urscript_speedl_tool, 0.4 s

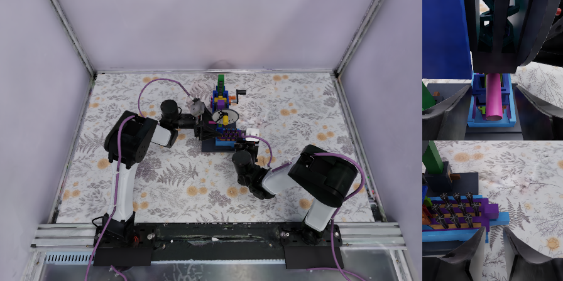R 123 872 514, 8 17 98, 100 -2 -7, 23. L 27 852 565, 100 1 -2, -2 -2 -100, 52. Camera 958, 0 86 51, 100 0 0

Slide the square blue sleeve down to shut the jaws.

speedl(in_tool([0.000, 0.000, 0.000, 0.00, 0.00, 0.00]), a=5) # right
rq_move(187) # right
speedl(in_tool([-0.001, 0.000, 0.002, 0.00, 0.00, 0.00]), a=5) # left
rq_move(103) # left
